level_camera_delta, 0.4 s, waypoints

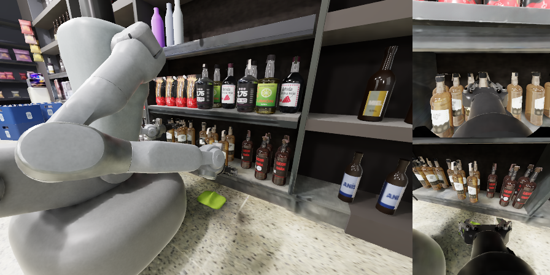R 89 390 688, 27 59 76, 95 -3 -32, 97. L -206 270 1279, 61 0 79, 79 0 -61, 29. Camera 517, 0 29 96, 100 0 0

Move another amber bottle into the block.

L458501552500495500471
